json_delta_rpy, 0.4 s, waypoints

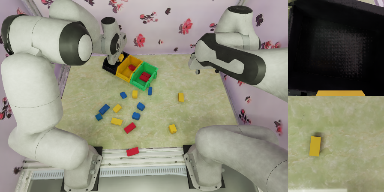R 327 -305 316, -2 -3 -100, 4 -100 3, 78. L 613 148 131, 14 -5 -99, 91 -39 14, 42. Camera -115 1 851, 51 -1 -86, -2 -100 0

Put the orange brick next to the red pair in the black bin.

{"left": {"position": {"x": 40.4, "y": 13.9, "z": -28.0}, "rotation": {"roll": -1.3, "pitch": -0.7, "yaw": -8.1}, "grip": 0.30}}
